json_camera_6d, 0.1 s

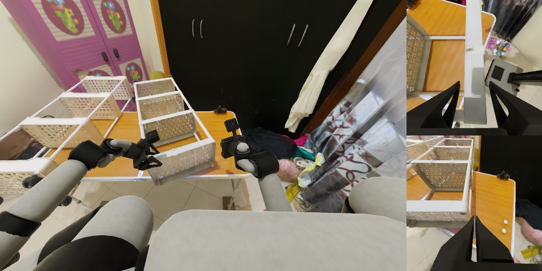R 89 27 602, -34 -20 92, 92 -27 28, 3. L -189 97 572, 59 38 71, 39 64 -66, 59. Base. Camera 657, 0 -71 -70
{"right": {"position": [0.089, 0.027, 0.602], "rotation": [-0.188, -0.942, -0.278, 0.922, -0.267, 0.280], "gripper": 0.003}, "left": {"position": [-0.189, 0.097, 0.572], "rotation": [0.707, -0.667, -0.234, 0.389, 0.643, -0.660], "gripper": 0.059}, "base": [0.000, 0.000, 0.000]}

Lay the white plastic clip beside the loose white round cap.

{"right": {"position": [0.121, 0.023, 0.615], "rotation": [-0.193, -0.945, -0.265, 0.929, -0.263, 0.262], "gripper": 0.000}, "left": {"position": [-0.189, 0.097, 0.572], "rotation": [0.706, -0.668, -0.234, 0.389, 0.642, -0.660], "gripper": 0.060}, "base": [0.000, 0.000, 0.000]}
